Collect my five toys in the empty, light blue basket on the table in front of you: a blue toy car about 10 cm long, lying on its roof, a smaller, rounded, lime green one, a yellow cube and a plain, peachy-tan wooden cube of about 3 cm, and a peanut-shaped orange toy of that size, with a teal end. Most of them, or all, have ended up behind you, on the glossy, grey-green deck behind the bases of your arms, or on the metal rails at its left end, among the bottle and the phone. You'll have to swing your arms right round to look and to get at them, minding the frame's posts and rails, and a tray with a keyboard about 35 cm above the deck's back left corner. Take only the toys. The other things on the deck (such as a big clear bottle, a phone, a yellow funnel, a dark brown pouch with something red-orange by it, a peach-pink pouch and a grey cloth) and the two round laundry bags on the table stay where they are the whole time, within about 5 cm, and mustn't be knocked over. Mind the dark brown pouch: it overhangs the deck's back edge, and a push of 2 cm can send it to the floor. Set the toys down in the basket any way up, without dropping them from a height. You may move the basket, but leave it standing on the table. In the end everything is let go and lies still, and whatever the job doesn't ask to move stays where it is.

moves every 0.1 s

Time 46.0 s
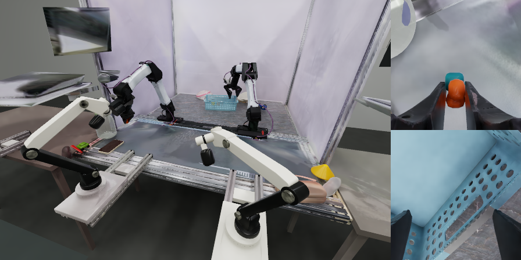C528 R585618634489594532586493551083 L388618502454571553569490572018

R526476492501492501500 L520500540493507489490
R526480491500492501500 L522502540493506488490
R526483491500492501500 L522503539494506488490
R525482492500492502500 L523504540494505488490
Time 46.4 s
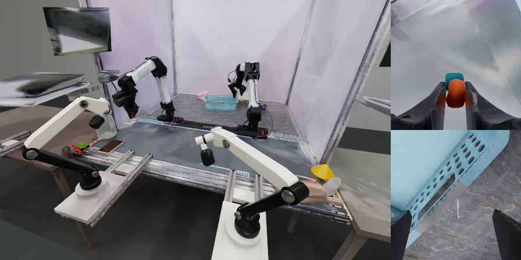C528 R595616632488595529583493555083 L393616515465579550574490566018

R525484492500492502500 L524504540495505488490
R525487491499492503500 L524505540495505488490
R525491490498491503500 L524504540495505489490
R524495489498491503500 L524505540495505489490
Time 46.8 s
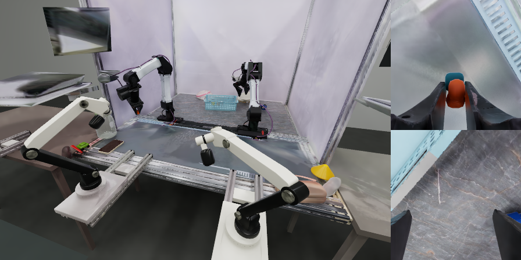C528 R605612631486595529581494558083 L399615529476585547579489561018

R526499488497491503500 L525505540495505489490
R527504487496491503500 L525505540494505488490
R523504489496492503500 L522506534495504489490
R527504490496491503500 L523506534495504489490
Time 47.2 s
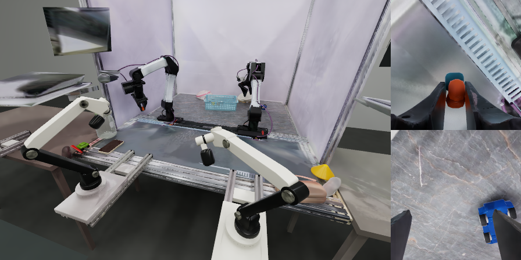C528 R616613629485595526578495562083 L404614542485589543584489553018

R530503489497490503500 L524506534496503488490
R535502489498489503500 L527507538496504488490
R538501487499490503500 L528505540496505488490
R539500487500490502500 L530506540496505487490
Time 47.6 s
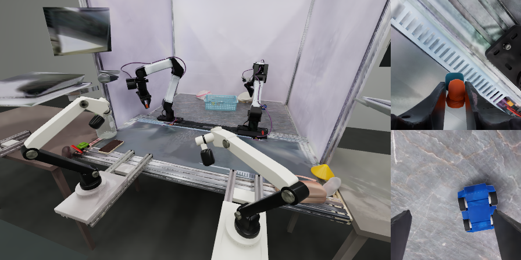C528 R629613627483595525574496567083 L410613554493592539589488545018

R537499488502489503500 L531505539496505487490
R535499487502489503500 L532506538496504487490
R535500488503489503500 L533506537496503487490
R533504488502490504500 L534505535496503488490
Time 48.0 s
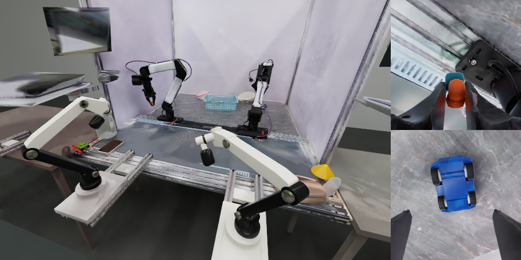C528 R643612624483595527570493571083 L417613568503593536593484533018

R531508489502490504500 L534505534496503488490
R520516493499491505500 L535505532496503489490
R510523496497492506500 L535504531496503490490
R498525498496494506500 L535504530496503491490
